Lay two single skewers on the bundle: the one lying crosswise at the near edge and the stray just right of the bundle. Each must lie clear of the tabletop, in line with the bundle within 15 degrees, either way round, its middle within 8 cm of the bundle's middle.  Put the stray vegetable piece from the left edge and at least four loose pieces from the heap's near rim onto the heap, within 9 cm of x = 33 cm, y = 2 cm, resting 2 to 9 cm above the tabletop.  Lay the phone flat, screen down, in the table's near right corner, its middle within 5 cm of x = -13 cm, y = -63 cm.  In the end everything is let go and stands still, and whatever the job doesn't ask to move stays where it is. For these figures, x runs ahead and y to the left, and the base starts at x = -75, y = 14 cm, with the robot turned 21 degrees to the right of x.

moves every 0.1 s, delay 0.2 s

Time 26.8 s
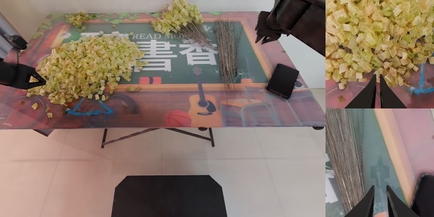C560 R591588374512594532594500465018e614538290 L397595329514590541596498472005e372555233

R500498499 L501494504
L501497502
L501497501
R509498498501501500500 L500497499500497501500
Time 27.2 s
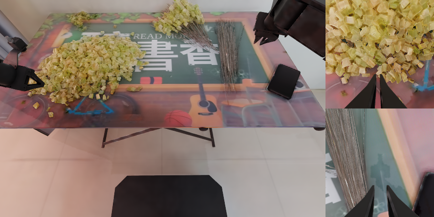C560 R590589374511594531593501464019e614538290 L396594330512590541596499473005e372555233

R518499497501503499500 L499497496500493501500
R522509496501504499500 L501496493501489500508
R518520497501503499500 L502498488500487500508e497496491
R510518496 L503498486500486500509e496494492
R506508497 L501496485499486501505
